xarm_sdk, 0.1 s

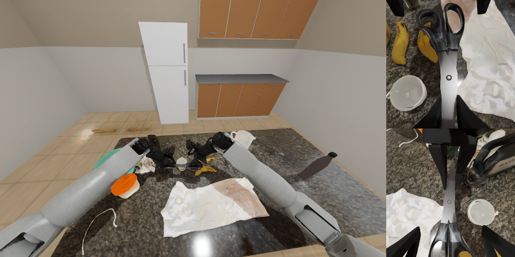R 499 61 233, 2 71 -70, 100 -1 1, 71. L 500 151 184, -6 -70 -71, -100 8 0, 17. Base. Camera 154 59 743, 77 -3 -64, -3 -100 1
right.set_servo_cartesian([498.9, 61.1, 232.6, 179.3, -45.4, 89.7])
right.set_gripper_position(669)
left.set_servo_cartesian([500.2, 150.9, 184.2, 179.7, -44.6, -94.6])
left.set_gripper_position(157)
base.move(0.0, 0.0, 0.0)

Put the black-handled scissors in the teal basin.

right.set_servo_cartesian([500.6, 39.4, 251.4, 178.6, -46.1, 89.2])
right.set_gripper_position(673)
left.set_servo_cartesian([502.6, 170.9, 187.8, 179.7, -44.2, -94.1])
left.set_gripper_position(0)
